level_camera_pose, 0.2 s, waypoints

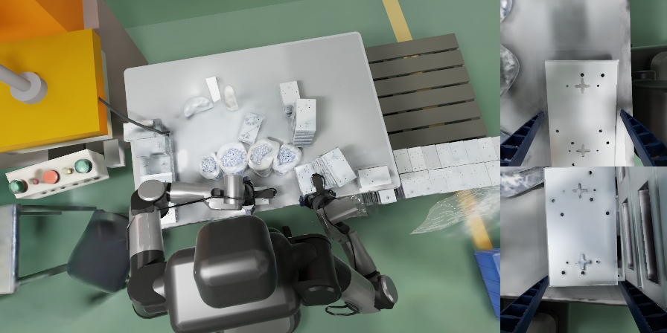R 266 1165 66, -7 95 29, 97 0 24, 91. L -3 1161 59, 26 97 3, 10 0 -100, 101. Camera 1184, -1 99 17, 100 1 0
R566791266493595529597500524091 L499790265526597503510500400101

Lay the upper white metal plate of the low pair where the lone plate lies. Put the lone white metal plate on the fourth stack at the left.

R567792267493595529597500524090 L499791264526597503510500400101
